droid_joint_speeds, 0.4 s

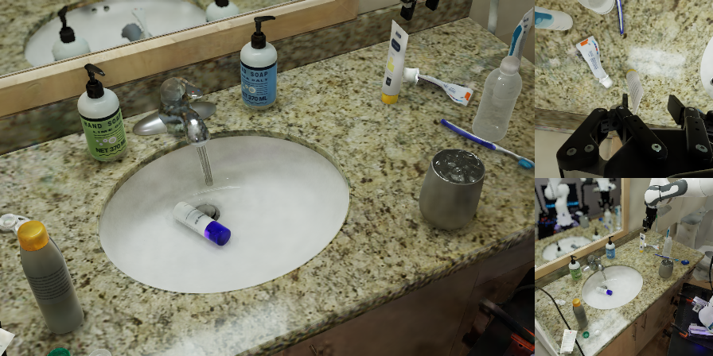R joints -32 10 -3 -105 4 121 -26, 525 -353 217, 10 -1 -99, 22 98 2, 56. Camera 82 532 771, 47 -53 -71, -75 -66 0

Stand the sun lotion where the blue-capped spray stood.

[0.06, 0.16, -0.04, 0.30, -0.02, -0.24, 0.37, 0.36]
